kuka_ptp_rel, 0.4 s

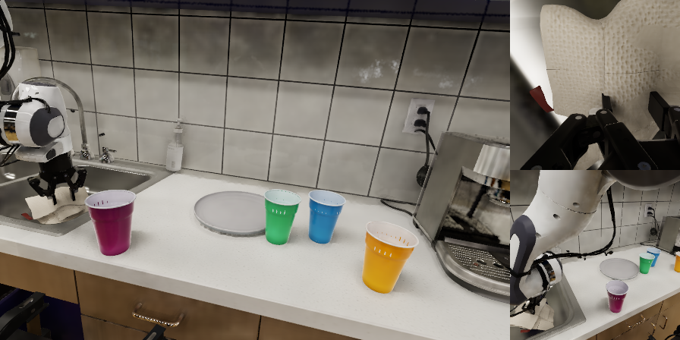R joints 45 50 -9 -100 17 160 143, 566 417 114, 17 13 -98, 86 -50 8, 41. Camera -15 -265 476, 94 16 -29, 20 -98 9

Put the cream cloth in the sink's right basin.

PTP_REL {A1 0.77, A2 0.22, A3 -0.75, A4 0.26, A5 0.44, A6 -0.45, A7 0.36}
GRIP(86.7)
